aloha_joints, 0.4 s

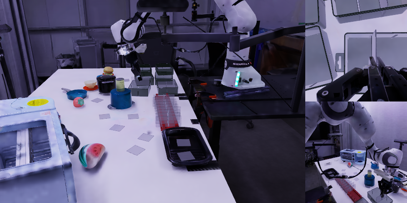R joints -9 37 -7 -107 1 123 -7, 508 -157 77, -37 4 -93, 14 99 -2, 7. Camera 500 1313 534, -4 -92 -38, -100 5 0
[-0.155, 0.640, -0.127, -1.870, 0.018, 2.148, -0.129, 0.08]

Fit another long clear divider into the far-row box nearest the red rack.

[-0.157, 0.651, -0.125, -1.870, 0.020, 2.160, -0.131, 0.00]
